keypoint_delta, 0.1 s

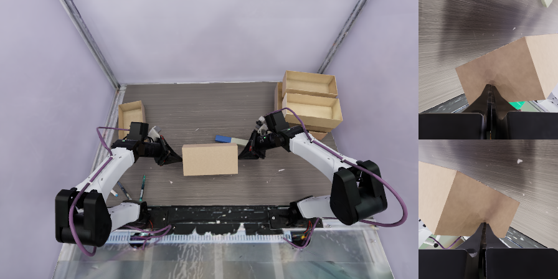R 111 741 340, -69 71 13, 68 70 -24, 0. L -142 743 332, 65 71 27, 61 -70 36, 0. Camera 856, -2 87 49, 100 3 0

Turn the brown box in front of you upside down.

R481504508515518491515513482 L515504505490512493494508483
